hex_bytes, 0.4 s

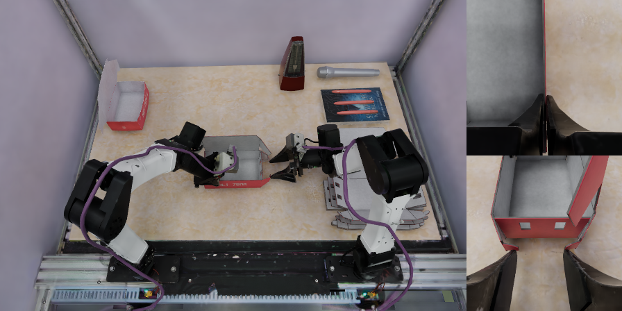R 96 924 467, -98 20 1, 1 -1 100, 49. L -82 917 418, 64 77 -1, -1 -1 -100, 2. Camera 969, -3 87 49, 100 4 0

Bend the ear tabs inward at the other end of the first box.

80482781880080080071980080080080C801810FFF
